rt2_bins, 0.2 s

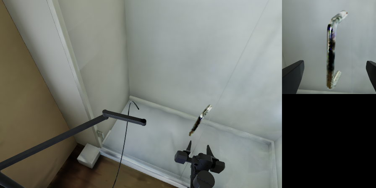R 516 -251 289, 97 -23 0, -23 -97 -9, 70. Camera 155 6 1014, 67 -1 -74, -1 -100 1

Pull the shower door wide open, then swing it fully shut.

1 128 128 128 128 128 128 47
